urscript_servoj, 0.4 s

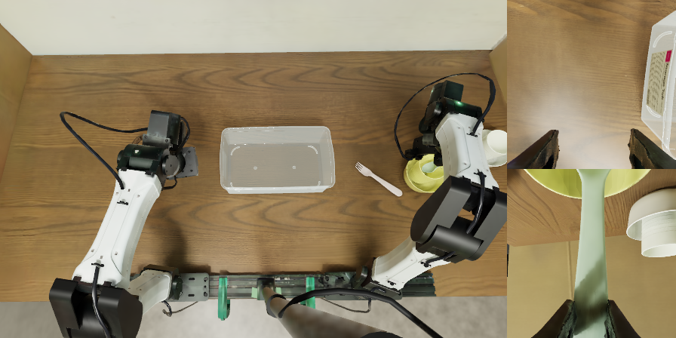R joints -20 107 84 -60 48 -98, 306 -498 174, -18 -72 -67, 96 -27 2, 20. L joints -9 78 64 -56 0 -14, 297 208 172, 33 -4 -94, 10 -99 8, 45. Camera 33 30 922, 32 0 -95, -1 -100 0
servoj([-0.3530, 1.8640, 1.4727, -1.0494, 0.8338, -1.7061]) # right
rq_move(201) # right
servoj([-0.1583, 1.3613, 1.1167, -0.9689, 0.0014, -0.2465]) # left
rq_move(130) # left

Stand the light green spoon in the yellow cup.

servoj([-0.3428, 1.9065, 1.4060, -0.9863, 0.8300, -1.6891]) # right
rq_move(255) # right
rq_move(129) # left
